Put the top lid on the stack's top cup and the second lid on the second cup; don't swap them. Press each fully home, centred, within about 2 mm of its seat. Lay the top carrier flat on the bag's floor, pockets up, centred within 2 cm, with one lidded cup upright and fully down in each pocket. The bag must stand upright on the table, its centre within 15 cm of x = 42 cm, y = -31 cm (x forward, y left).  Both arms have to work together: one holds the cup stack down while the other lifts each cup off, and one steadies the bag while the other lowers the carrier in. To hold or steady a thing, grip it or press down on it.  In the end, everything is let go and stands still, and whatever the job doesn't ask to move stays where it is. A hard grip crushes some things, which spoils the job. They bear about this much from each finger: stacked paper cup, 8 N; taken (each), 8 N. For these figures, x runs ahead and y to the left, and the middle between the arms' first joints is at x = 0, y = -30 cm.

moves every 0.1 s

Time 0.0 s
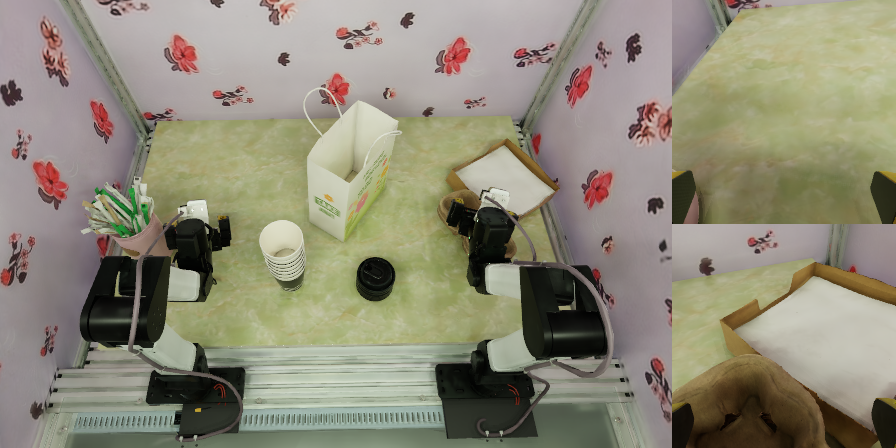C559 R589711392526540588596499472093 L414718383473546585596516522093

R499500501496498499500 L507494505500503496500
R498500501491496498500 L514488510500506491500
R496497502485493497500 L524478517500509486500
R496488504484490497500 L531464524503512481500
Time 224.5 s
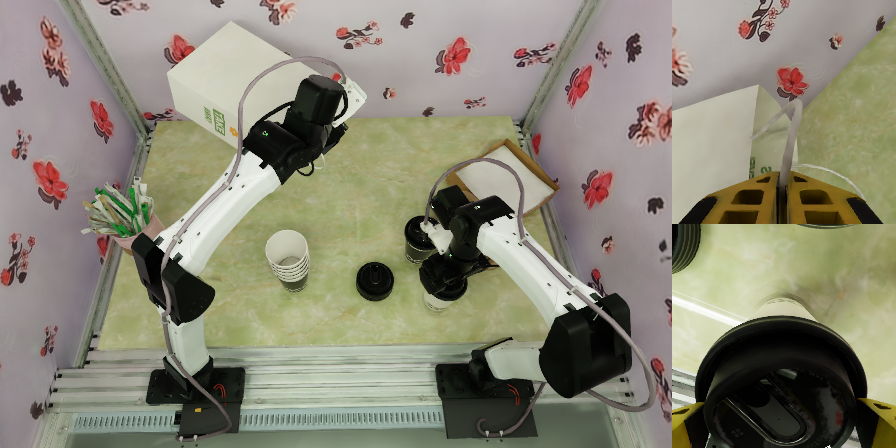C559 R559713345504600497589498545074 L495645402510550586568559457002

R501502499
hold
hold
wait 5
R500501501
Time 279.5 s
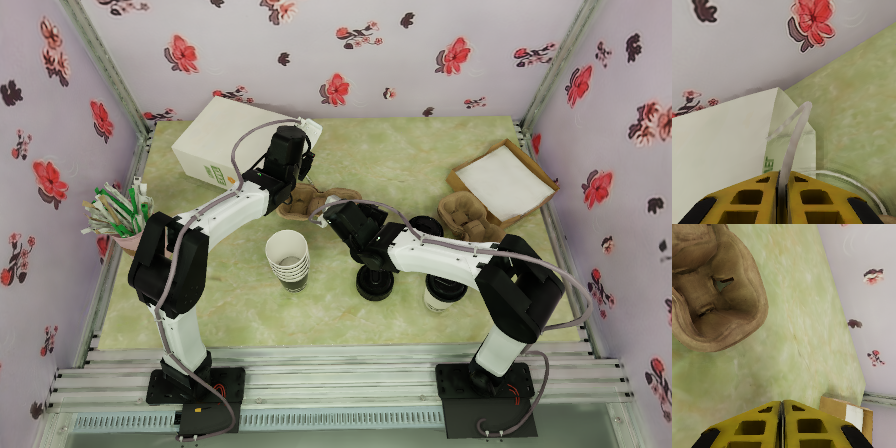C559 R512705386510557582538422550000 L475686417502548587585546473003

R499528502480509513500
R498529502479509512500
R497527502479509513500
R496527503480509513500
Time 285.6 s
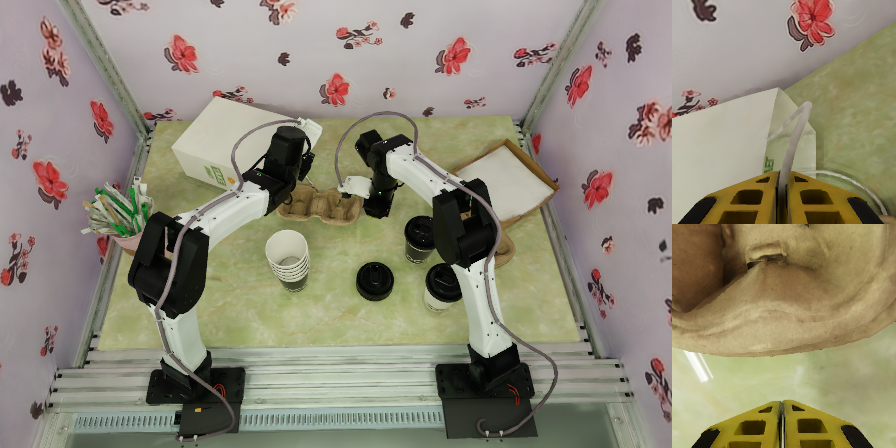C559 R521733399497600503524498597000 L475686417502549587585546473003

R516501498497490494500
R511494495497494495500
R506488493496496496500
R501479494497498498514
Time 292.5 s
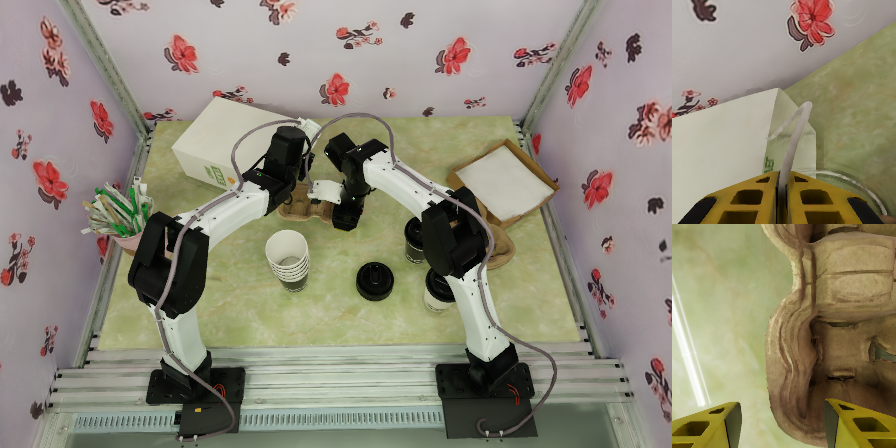C559 R498725391482598504513498599042 L475686417502549587585546473003

R493509505
R492512504
R493513504
R493516503
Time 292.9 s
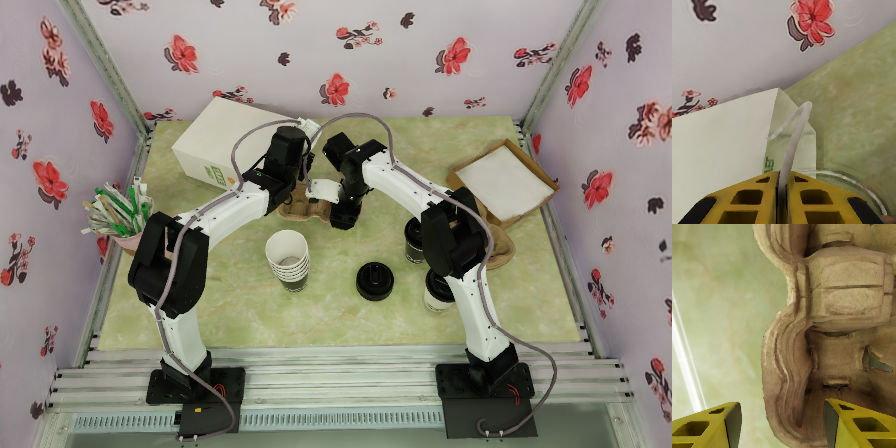C559 R497725391480598506513496599042 L475686417502549587585546473003

R495519502
R496520502
R497523500498499498500
R499525499497499497500
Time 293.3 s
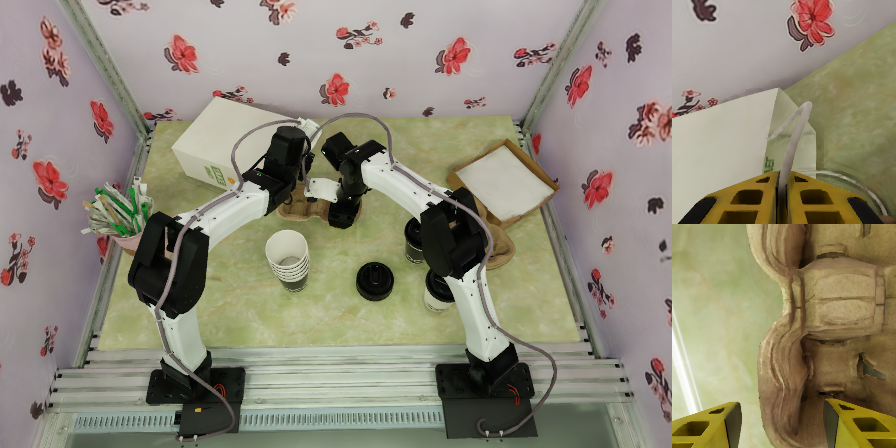C559 R496724392479597508513495599042 L475686417502549587585546473003

R500527497496499497500
R501528496495499496500
R501528496495499496500
R501527497495499496500
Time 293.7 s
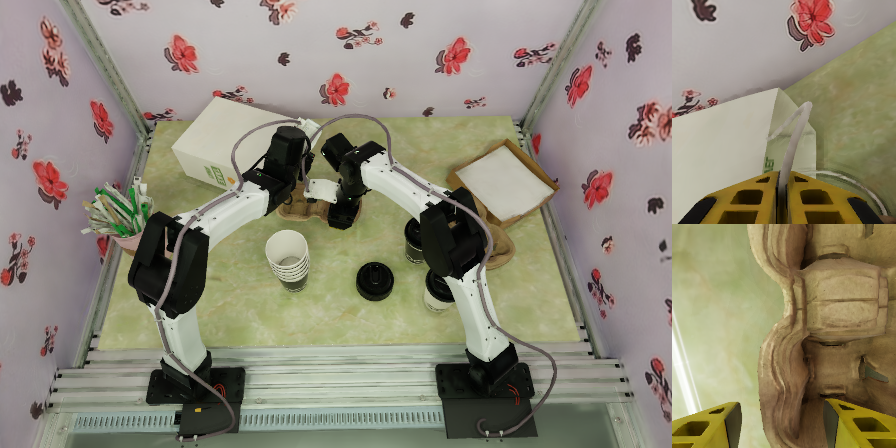C559 R495725392479597508513495599042 L475686417502549587585546473003

R501527497495499496500
R501526497496499496500
R501525497496499497500
R501524497496499497500
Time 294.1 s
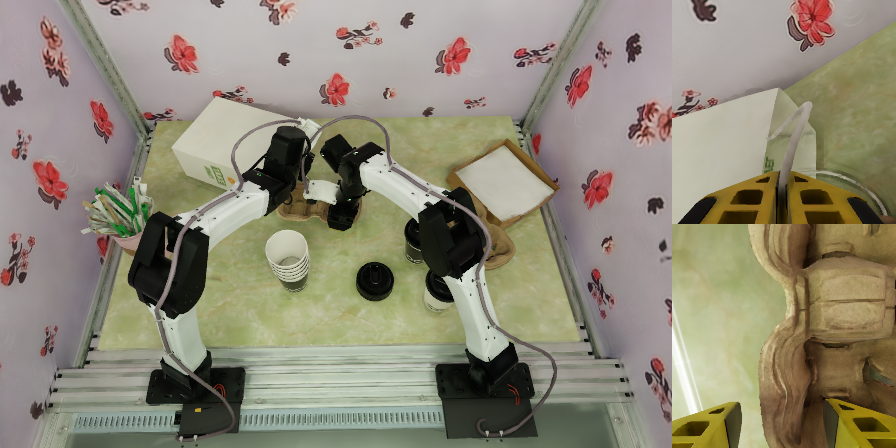C559 R495727392479598507513496599042 L475686417502549587585546473003

R502522497496499497500
R502516498497500498500
R501507499
hold
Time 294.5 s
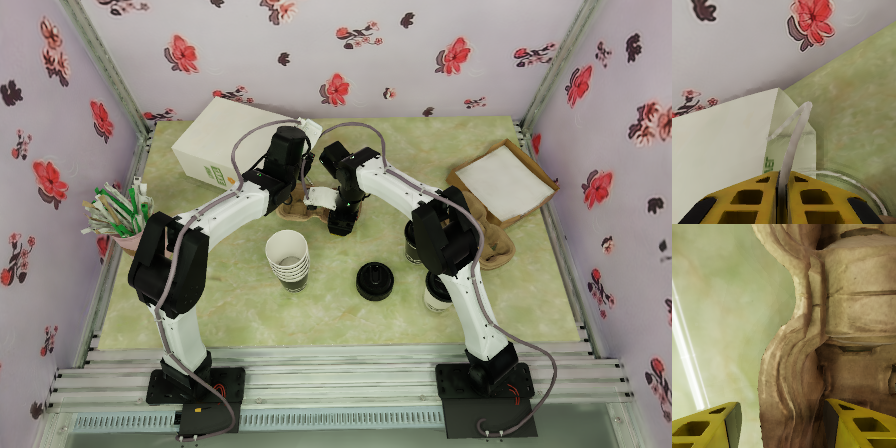C559 R496732391482598503513499599042 L475686417502549587585546473003

R500498501
R500498500
R500498500
R500498500
R500498500
R500498500
R500498500
R500498500
R500498500
R500498500500500500495
R500498500500500500495
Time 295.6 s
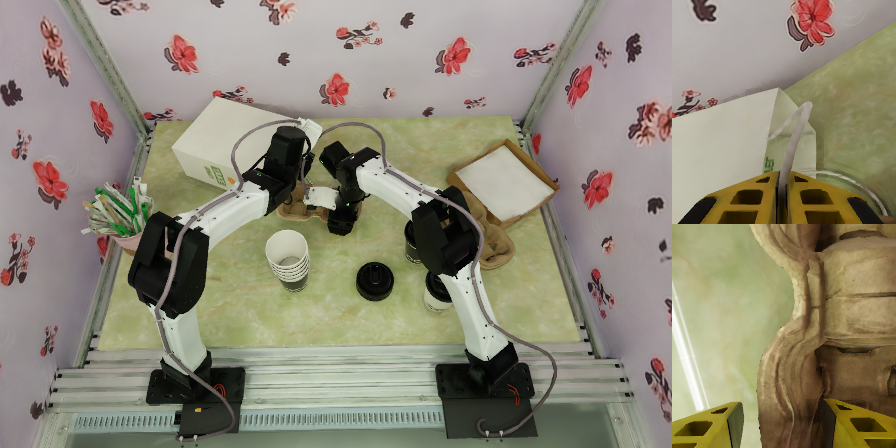C559 R496732391482598504513499599040 L475686417502549587585546473003

R500498500500500500492
R500498500500500500492
R500498500500500500492
R500498500
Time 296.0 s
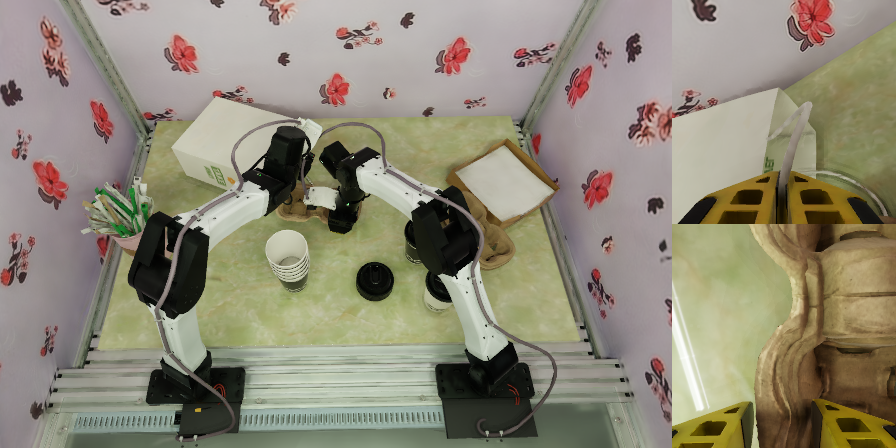C559 R496732391482598504513499599029 L475686417502549587585546473003

R500498501
R499498501
R499498501
R499498501
R499498501501500500495
R499498501501500500495
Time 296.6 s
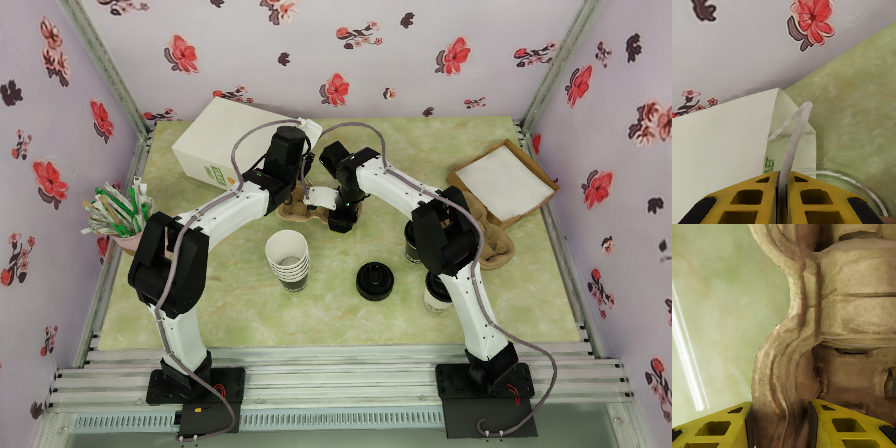C559 R496732391482598504513499599025 L475686417502549587585546473003

R499498502501500500493
R499498501501500500495
R499498501501500500495
R500498501
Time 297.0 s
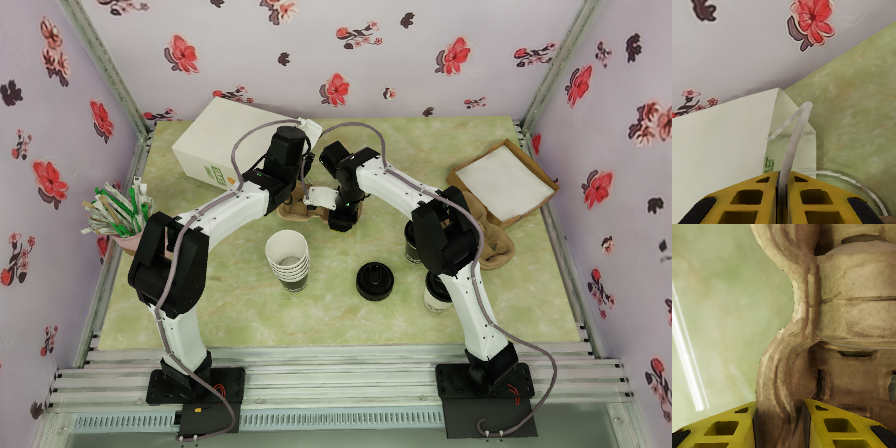C559 R495732391482598504513499599020 L475686417502549587585546473003

R500498501
R500499501
R500498501501500500495
R500499501501500500495
R500499501500500500492
R501499501500500500495
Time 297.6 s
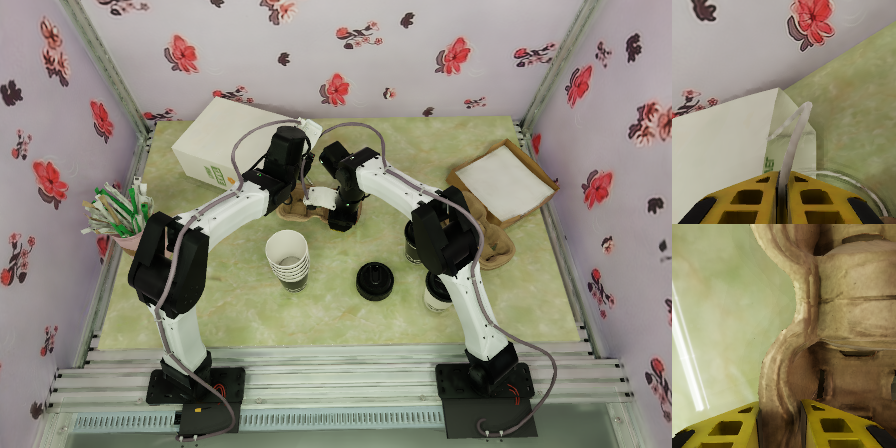C559 R495732391482598504512499599017 L475686417502549587585546473003

R501499501500500500495
R500499501501500500506
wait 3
R501498500
R501497501501500501500
R504496499
R507495496
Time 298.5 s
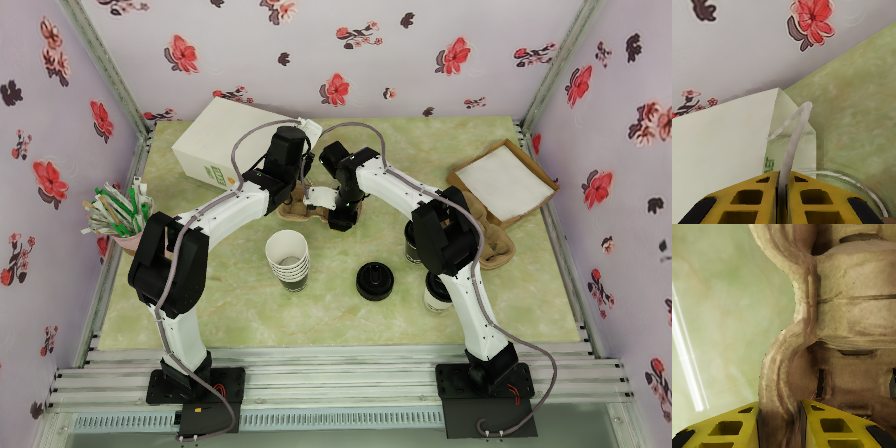C559 R495732391481598504512498599017 L475686417502549587585546473003

R513496492501501501500
R517497489501502500500
R521498488500503500500
R523499488499504499500 L498499501
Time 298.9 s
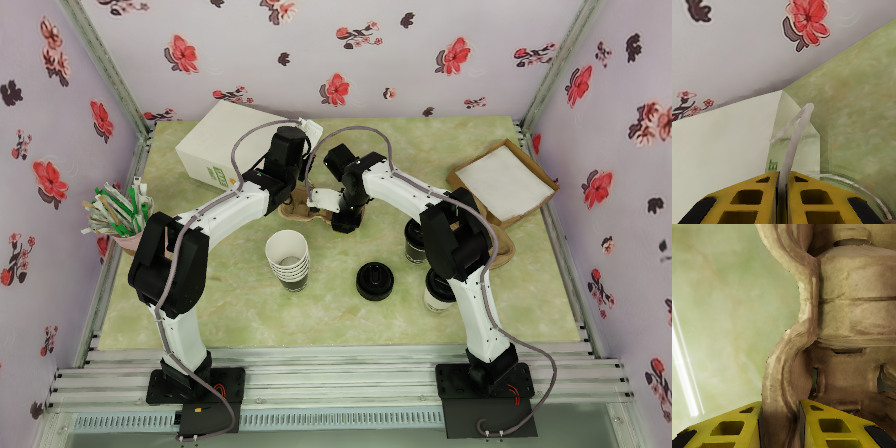C559 R497730389479597508513495599016 L476686417503549587584545471003

R526501487498506499500 L498499501
R528503486497507498500 L498499501
R525504487496506497500 L497499501
R522505487495506497500 L497499501
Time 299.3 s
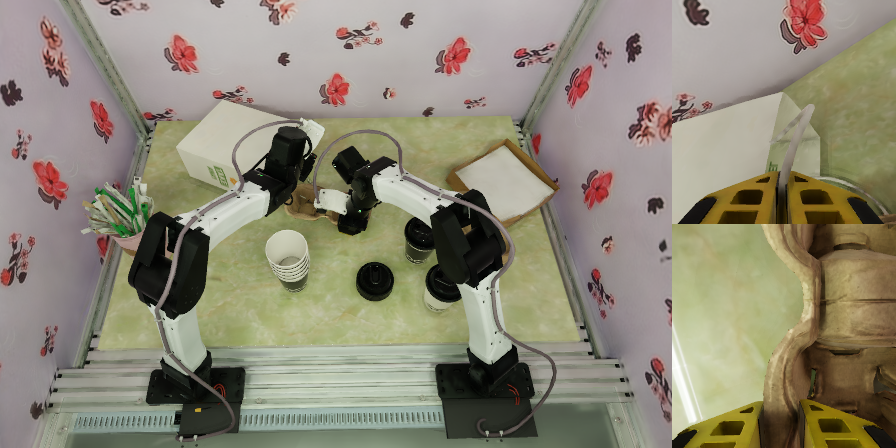C559 R501729388477597511516492598016 L477686417504549587584545471003

R523506486494507496500 L495500502
R526507485493507496500 L495500502
R528507484492508495500 L495500501
R529508482491507494500 L495501501
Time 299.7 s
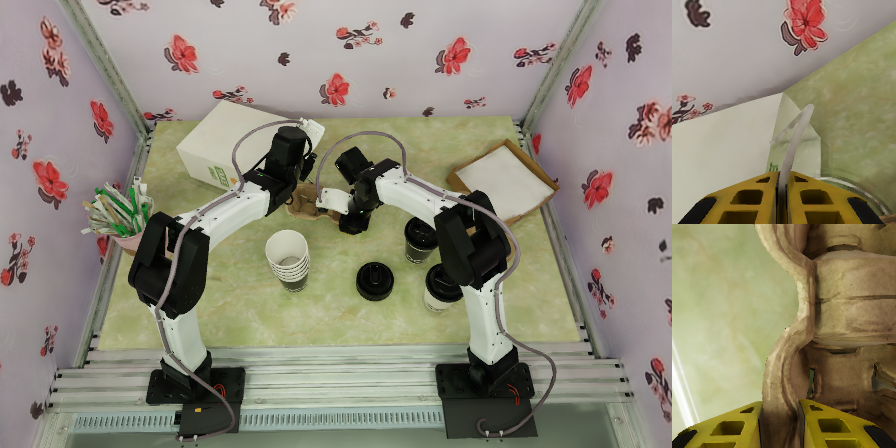C559 R501728388476596514519491598016 L477686417504548588584545471003

R531509479490507494500 L495501501
R532510477490507493500 L495502501
R531510477489506493500 L495502501
R530511477488506492500 L495502500
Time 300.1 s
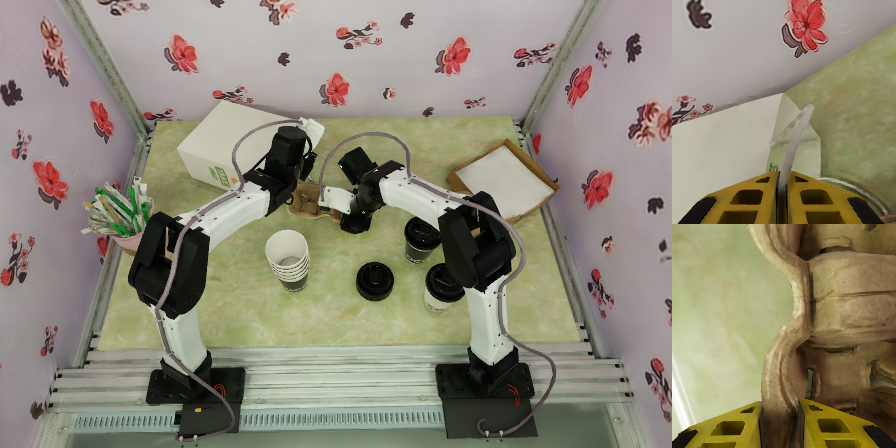C559 R502727389474595516521489597015 L477685417504548588585544472003

R529512476488505491506 L495502500
R529512476488505491500 L495503500
R529512476488505491500 L495503500
R529512476488505491500 L495502500
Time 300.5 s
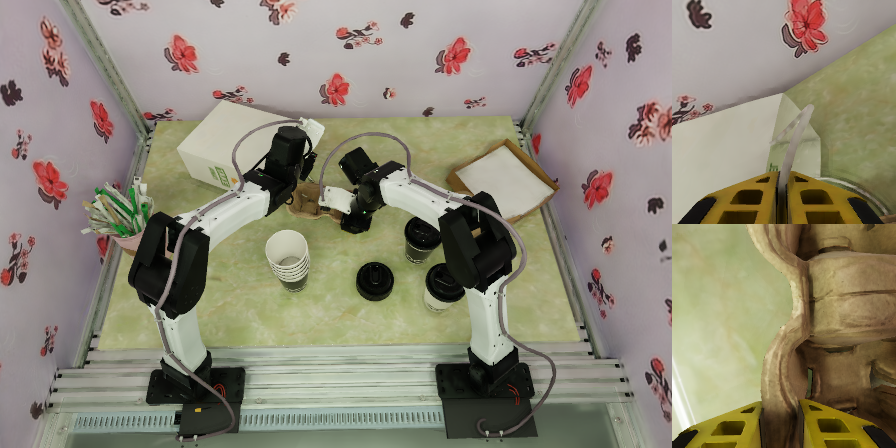C559 R502727389474595517522489597015 L477685417504548588585544472003

R528512476488504491500 L496502500
R528512476487504491500 L495503500
R528512476487504491500 L495503500
R528512476487504491500 L495503500
R527512476487504491500 L495503500
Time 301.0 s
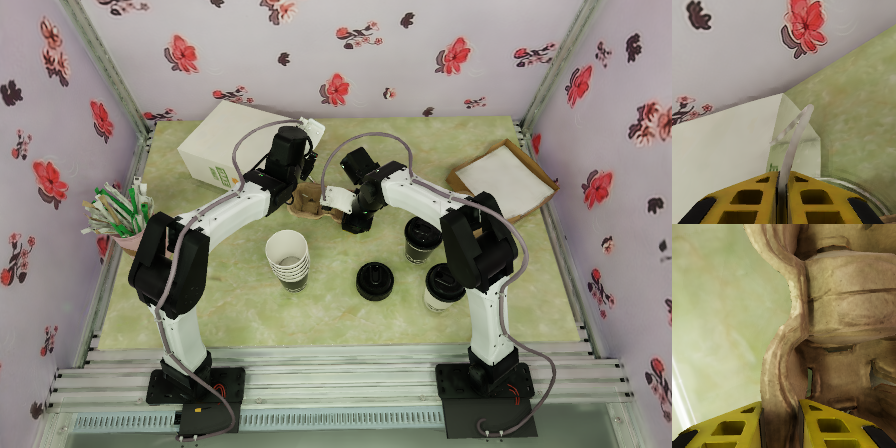C559 R503727389474595517523489597015 L477685417505548588585544471003

R525512476488503491500 L494503500
R523512476488503491500 L494504501
R523512476488503491500 L494503501
R523512476488503491500 L493504501
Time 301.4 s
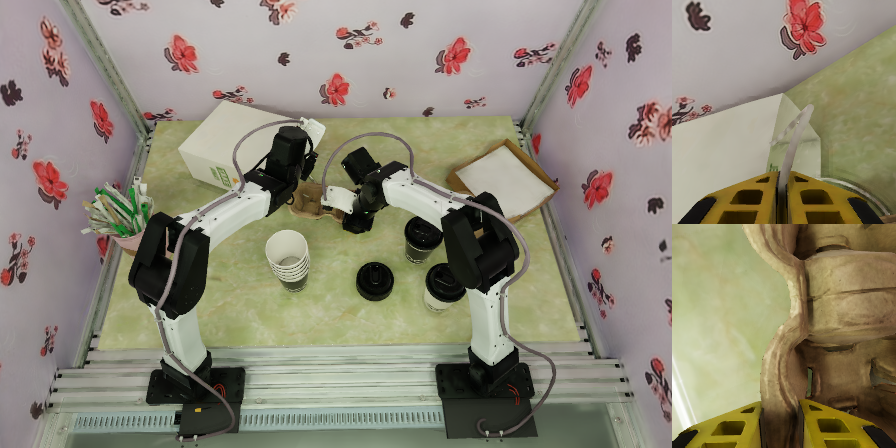C559 R504727389474595517523489597015 L478685417505548588585544471003

R523512476488503491500 L493504501
R523512476488503491500 L493504501
R522512476488502491500 L493504501499499502500
R522512476488502491500 L493504501499499502500
R522512476488502491500 L493504501499499502500
R522512476488502491500 L493504501499499502500
R522512476488502491500 L493504501499499502500
R522512476488502491500 L493504501499499502500
R500500500500500500500 L493504501499499502500
L493504501499499502500
L493504501499499502500
L493504501499499502500
L493504501499499502500
L493504501
L494504500
L494504500
R501501499 L494504500
R500501499 L495504500
R499501499 L495504500
R497501500 L495504500
R496501502 L495504500
R494501503 L495504500
R492501504 L495504499
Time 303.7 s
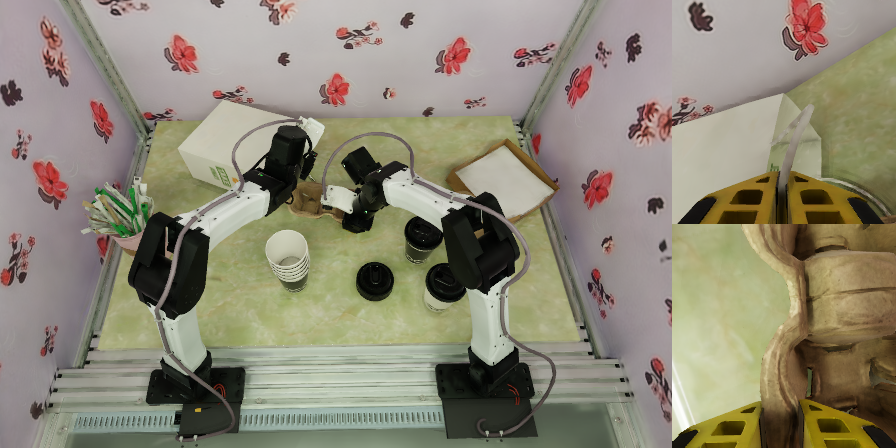C559 R503726389473595518524489597015 L477685417505547588585544472003

R492501504 L496504499498499502500
R493503503 L498506498498500503500
R495504500 L500507497498500503500
R496504499497500498500 L500507497498500503500
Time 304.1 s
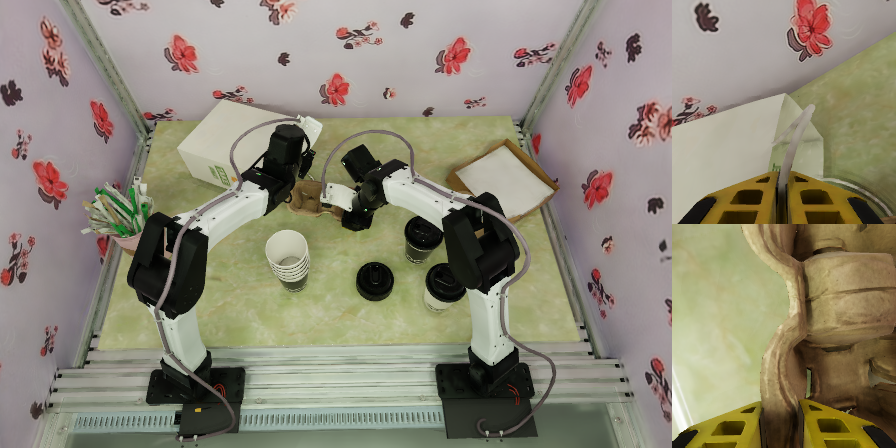C559 R503725390473594518524488596015 L476684418504547588586544473003

R496502499497500498500 L500507497498500503500
R496500500497500498500 L500507497498500503500
R496500499497500498500 L500507497498500503500
R496499499497500498500 L500507497498500503500
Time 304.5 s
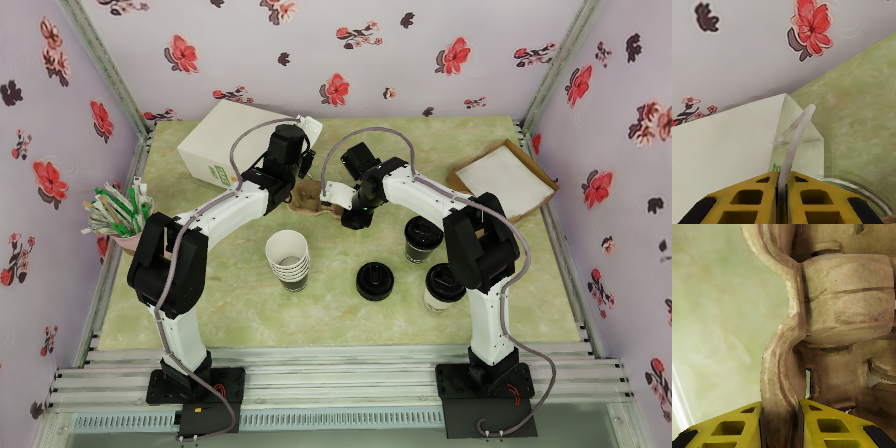C559 R503724390473594518524488596015 L476684418504547588586544473003

R496499499 L500507497498500502500
R496498500 L500507497498500502500
R496499500498500498500 L501507497498500502500
R496499501 L501507497498500502500
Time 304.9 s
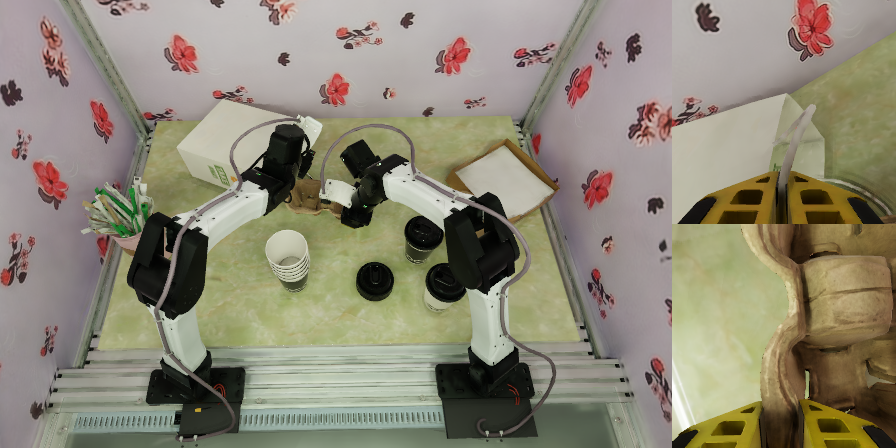C559 R502722390472594518524489597015 L476684418504546588585544473003

R496501500 L501507497498500502500
R496501500 L501507497498500502500
R496502500 L501507497498500502500
R496503500 L501507497498500502500
R496503500 L501507497498500502500
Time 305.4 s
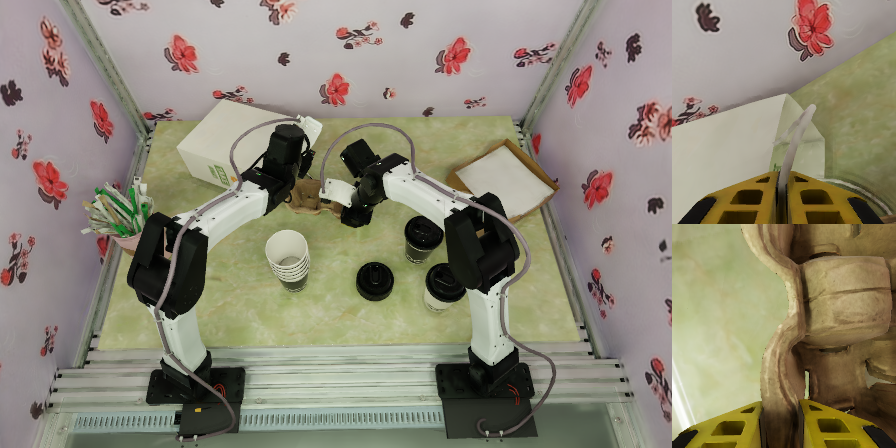C559 R502721390473595518524489597015 L476684418504546588585544473003

R496503500 L501507497498500502500
R497504501 L501507497498500502500
R498505501 L501507497498500502500
R499505502 L501507497498500502500
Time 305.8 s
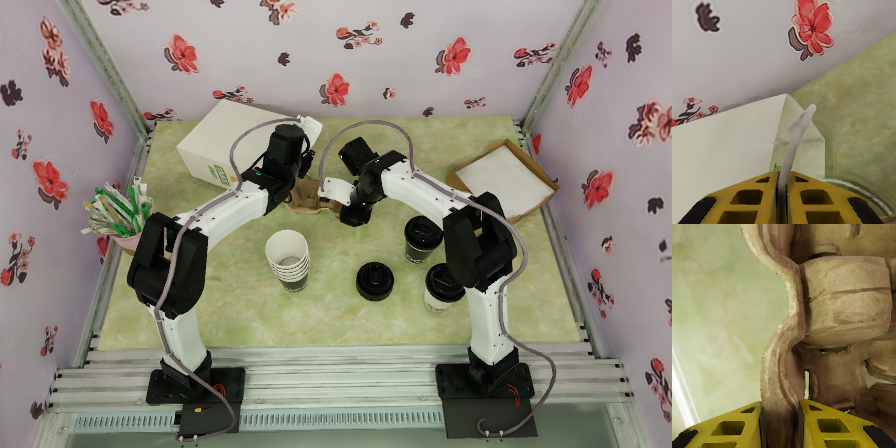C559 R502721390473595516524490597015 L476684418504547588585545473003

R500505502 L501507497
R500504502 L501506498
R500503502 L502505498
R500502501 L502505498
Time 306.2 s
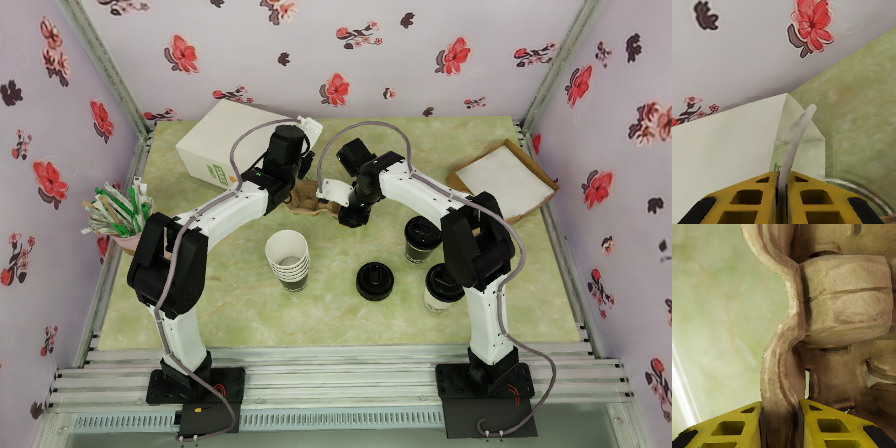C559 R501722390474595516523491597015 L476685417503547588584546472003

R501502502 L502504498
R501501502 L502504499
R501501502 L502504499
R501501502 L502504499
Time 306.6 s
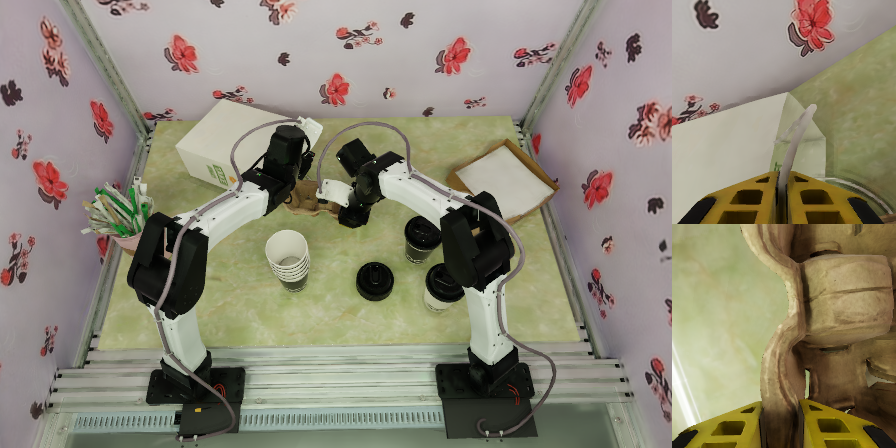C559 R501722390474595515523491597015 L476685417503547588584546473003

L502503499
L502503499
L502503500
L502503500
L502503500
L502502500
L502503500
L502502500
L502502500
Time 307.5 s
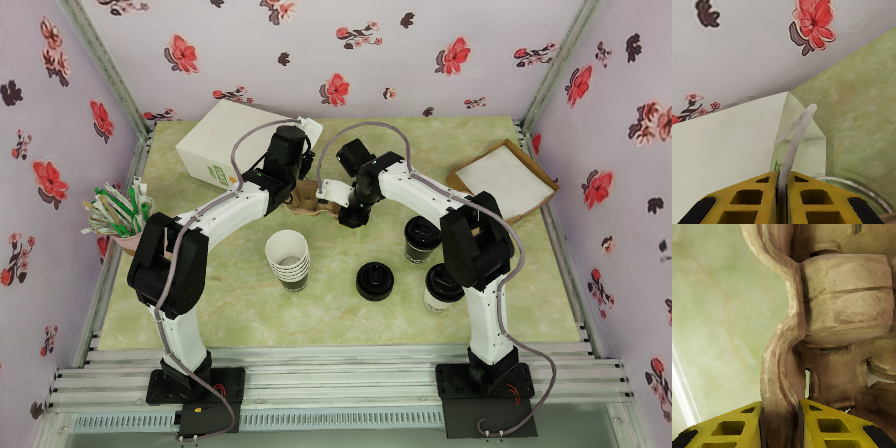C559 R501722390474595516523490597015 L476685417502547588585546473003

L502502500
L502502500
L502502500
R499500500 L502502500
R499499499501500501500 L502502500
R498498497
R498497495
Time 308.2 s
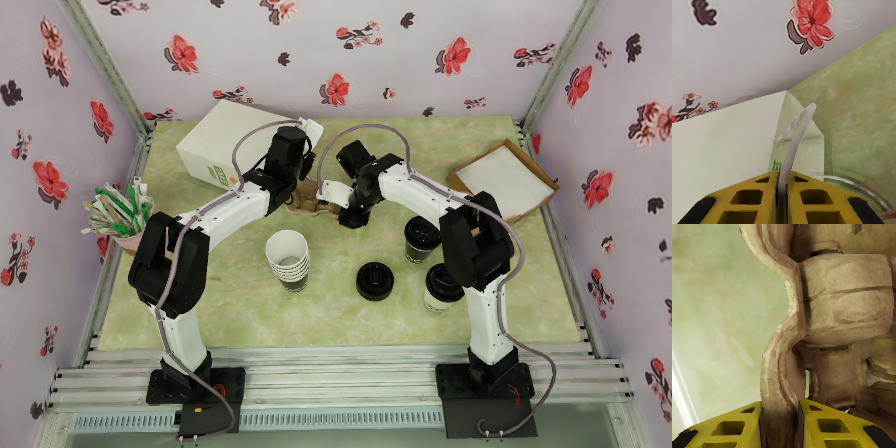C559 R501723390474595517524490597015 L476686417502548588585546473003

R497495493
R497493491
R496491490 L500498500
R496490488 L500497500
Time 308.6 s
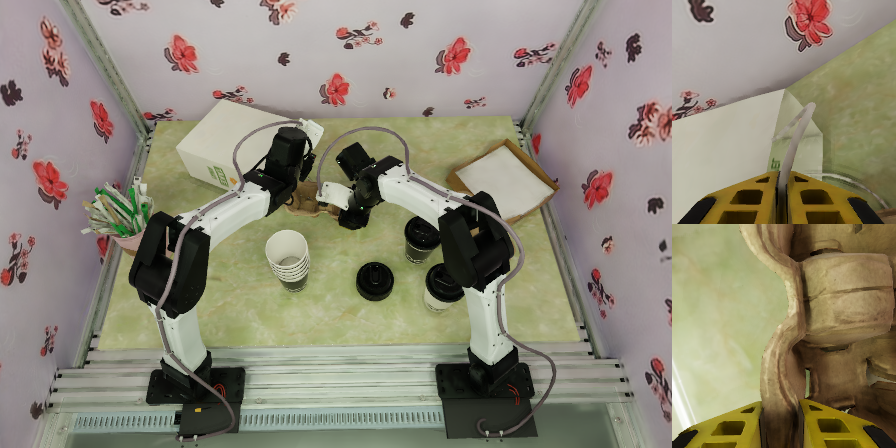C559 R501725390475595517523489597015 L476686417502549587584546472003

R497489488 L500497501
R497488487 L500496501
R498486488 L500496501
R498486488 L500496501
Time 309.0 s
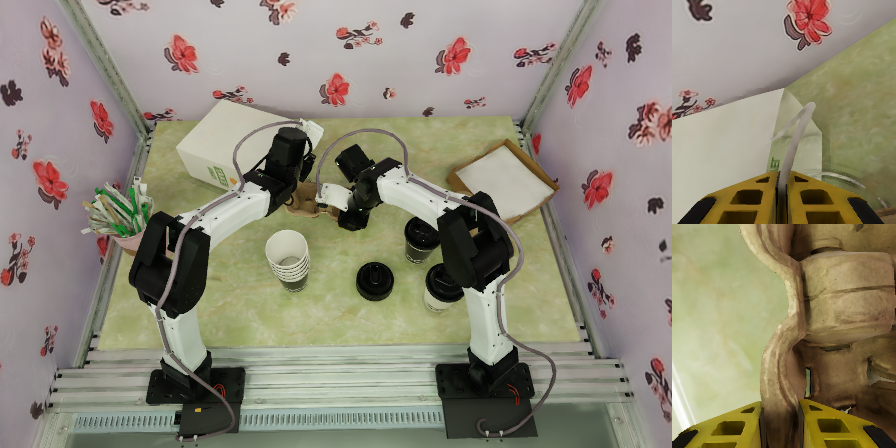C559 R501725390475595518524488596015 L476687417502549587584546472003

R498485488 L500495501
R498485488 L500495501
R498485488 L500496501
R498485488 L500496501
R499485489 L500496501
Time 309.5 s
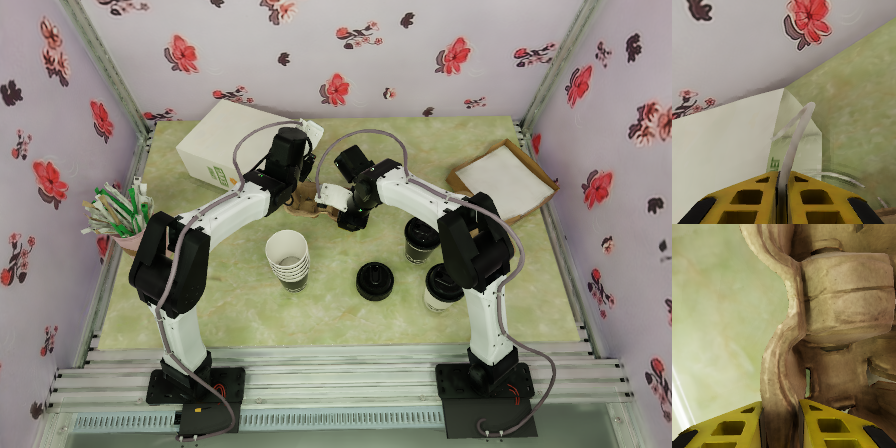C559 R501725390475595519525487596015 L476687417502549587584546472003

R500486490 L500496501
R500491490497499501500 L500496501
R500496490496498500500 L499497500
R501498491496498500500 L499497500
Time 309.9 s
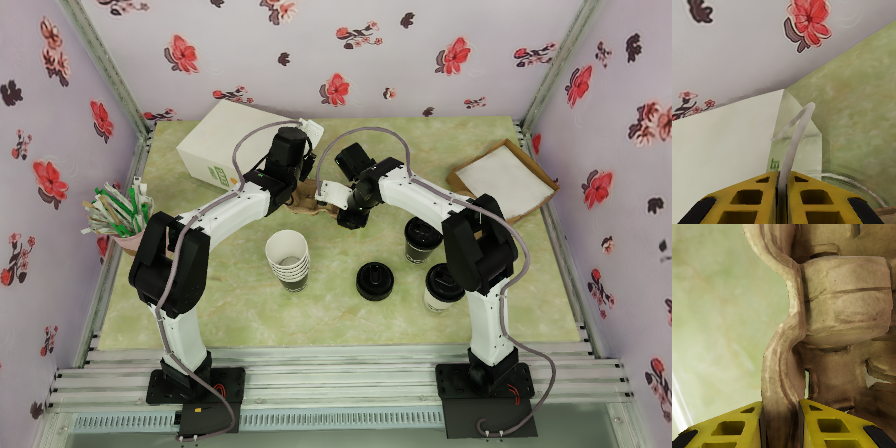C559 R501722390474594521526486596015 L476686417503548587585546472003

R501498491497498500500 L499497500
R501499491497498500500 L499498500
R501499491497498500500 L499497500
R501499491496498500500 L499497500
R501499491496498500500 L499497500
R501499492497498500500 L499497501
R501499492497498500500 L499498500
R501499491496498500500 L499497500
R493499502 L504494501
